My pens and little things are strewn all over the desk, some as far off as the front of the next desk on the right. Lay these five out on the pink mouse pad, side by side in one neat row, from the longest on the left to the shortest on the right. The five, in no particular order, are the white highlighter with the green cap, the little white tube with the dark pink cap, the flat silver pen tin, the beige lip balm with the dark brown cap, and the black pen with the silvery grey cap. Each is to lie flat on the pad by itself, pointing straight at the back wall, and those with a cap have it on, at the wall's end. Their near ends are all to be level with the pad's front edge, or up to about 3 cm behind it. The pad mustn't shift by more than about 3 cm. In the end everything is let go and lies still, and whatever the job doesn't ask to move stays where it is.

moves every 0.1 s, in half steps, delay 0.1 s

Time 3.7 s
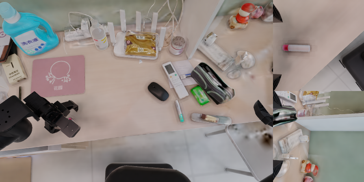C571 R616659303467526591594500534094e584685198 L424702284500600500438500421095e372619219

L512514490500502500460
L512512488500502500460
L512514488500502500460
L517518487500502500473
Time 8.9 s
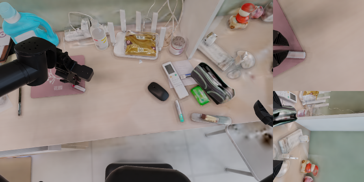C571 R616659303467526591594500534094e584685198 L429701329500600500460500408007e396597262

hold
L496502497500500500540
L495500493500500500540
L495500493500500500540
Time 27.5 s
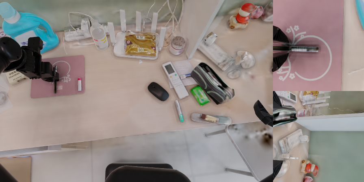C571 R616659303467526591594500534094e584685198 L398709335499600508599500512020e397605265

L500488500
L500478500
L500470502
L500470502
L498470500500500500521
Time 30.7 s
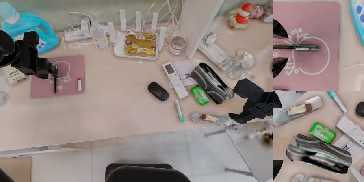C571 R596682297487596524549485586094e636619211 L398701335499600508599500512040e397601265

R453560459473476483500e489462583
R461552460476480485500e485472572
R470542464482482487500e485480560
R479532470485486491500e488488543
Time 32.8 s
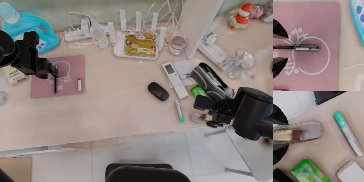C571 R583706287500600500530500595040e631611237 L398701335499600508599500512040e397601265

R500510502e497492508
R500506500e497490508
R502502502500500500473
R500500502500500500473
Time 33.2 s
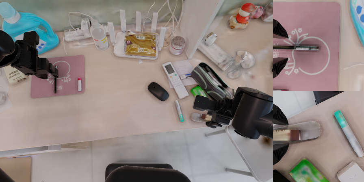C571 R583708287500600500530500595037e630610238 L398701335499600508599500512040e397601265

R500500502500500500479
R500500502500500500491
R500500502500500500491
R500500500500500500491
R500488500
R500476500
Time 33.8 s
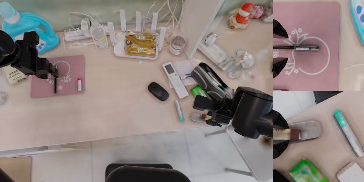C571 R583708287500600500530500596023e630610238 L398701335499600508599500512040e397601265

R500470500
R500470500
R500470502
R500470502
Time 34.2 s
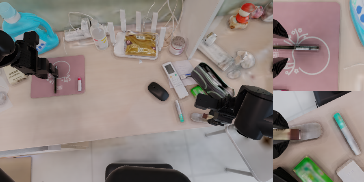C571 R583703287500600499530501595023e631608237 L398701335499600508599500512040e397601265

R500480502
R500492502
hold
hold
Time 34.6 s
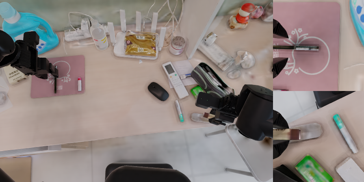C571 R583700287500600500530500596023e631607237 L398701335499600508599500512040e397601265

R495498503500498500490e497498506
R479496514502490498490e490490523
R456494529502478498490e477482547
R434494539504470499490e463474566
R415496539503462496490e449470580
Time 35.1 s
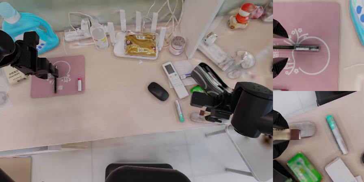C571 R576699291500600501519499598023e627605243 L398701335499600508599500512040e397601265

R394496535503456496490e432468591
R377500526502452498490e420468593
R367504516500448500490e408470589
R362510501498448500490e397476583
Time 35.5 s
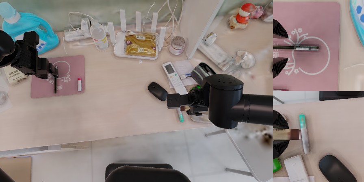C571 R554698297501600504487497599023e613598260 L398701335499600508599500512040e397601265

R364514485498450500490e393482574
R369516470498452500490e393486562
R385516463496458499490e402490547
R403516462496464501490e416496535
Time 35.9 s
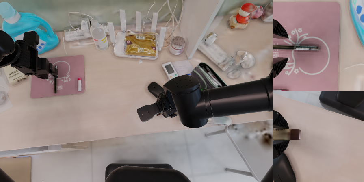C571 R527700294501600502453498588023e593594274 L398701335499600508599500512040e397601265

R431512467496474501490e437498523
R459508478498486500490e461500513
R481504490e483502505
R494502497
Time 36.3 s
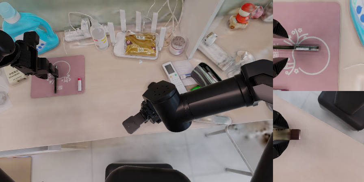C571 R515702288500600500440500580023e581593279 L398701335499600508599500512040e397601265

hold
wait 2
R498502500500456500490
R498502500498414500490
R514504499499402496490
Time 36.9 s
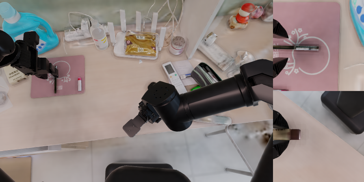C571 R512702287498600500423499564022e581592278 L398701335499600508599500512040e397601265

R515502505500402498490
R513502505500400498490
R511502508501402496490
R507502507502402498490
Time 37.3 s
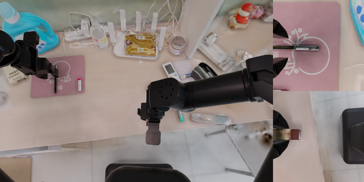C571 R514702287499600499400499495022e579587277 L398701335499600508599500512040e397601265

R504500509502402500490e474512511
R503498507500402498490e473520513
R496498501500402500490
R494498499500402500490
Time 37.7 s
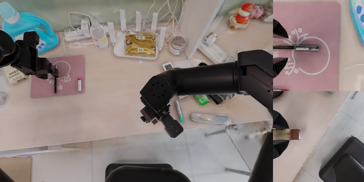C571 R515703288500600500430500429022e574589279 L398701335499600508599500512040e397601265

R496498499498400500490
R494498497498400500490
R495498493500398500490e509520506
R496500487498396500490e516502499
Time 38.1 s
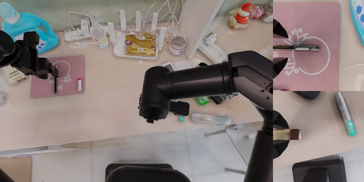C571 R514703290500600501495501400022e570591280 L398701335499600508599500512040e397601265

R500500490498392500490
R504512489498414498490
R516524491501442496490
R514526492499470496490
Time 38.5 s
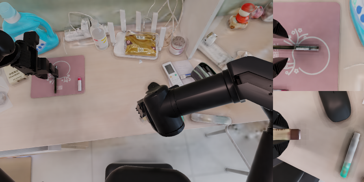C571 R513704289498600500553501415022e572590279 L398701335499600508599500512040e397601265

R507524495498490498490e503522507
R504524501e504530509
R503520496
R502514500
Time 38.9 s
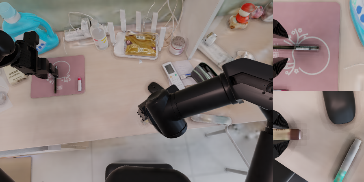C571 R514709288500600500560500420022e572592280 L398701335499600508599500512040e397601265

R502514502
R502512502
R502508500e509522504
R502506500502500498514e509520504
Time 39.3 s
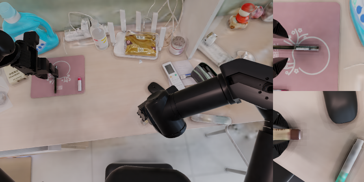C571 R514711288500600500560500420022e572594281 L398701335499600508599500512040e397601265

R501504496500500500511
R498500498500498500508
hold
hold
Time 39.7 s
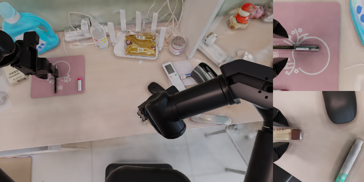C571 R514711288500600500560500420032e573596281 L398701335499600508599500512040e397601265

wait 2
R500488500
R500478500
R500470502
R500470502
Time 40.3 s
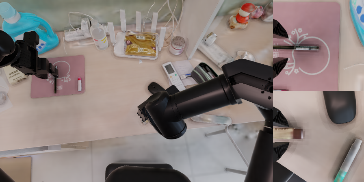C571 R514709288500600500561500420032e574595281 L398701335499600508599500512040e397601265

R499470504500518500500
R499470504500534500500
R495480507502568502500
R493492503502596502500
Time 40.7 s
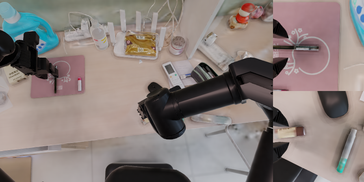C571 R515703288501600500543499410032e575594280 L398701335499600508599500512040e397601265

R490498500500602502500
R491498502500608502500
R497498506500620500500e511480496
R504498511500634498500e528466489
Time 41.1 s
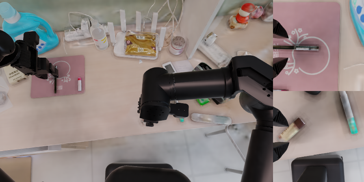C571 R513703286498600499485499401032e575604282 L398701335499600508599500512040e397601265

R514498521501600494500e524472490
R524500525501556492500e516484493
R516502515503516494500
R504500503
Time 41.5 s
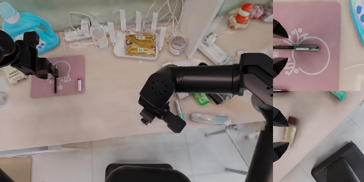C571 R514703288499600499439499421032e578601281 L398701335499600508599500512040e397601265

hold
hold
hold
R517500509500508500500e511494496
R556502527498530498500e537478485
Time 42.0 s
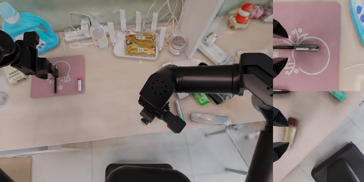C571 R514703288500600500437500422032e580600280 L398701335499600508599500512040e397601265

R603504545499556496500e569462470
R636502558501574496500e588454455
R642500555502578498500e591456446
R626498544502570500500e577464447
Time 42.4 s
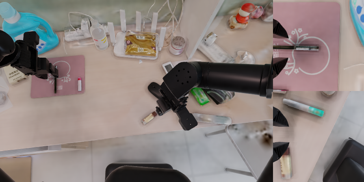C571 R535703297501600499411500454032e591594275 L398701335499600508599500512040e397601265

R583498523502546502500e550478462
R535498508502518500500e522490482
R506500499
hold
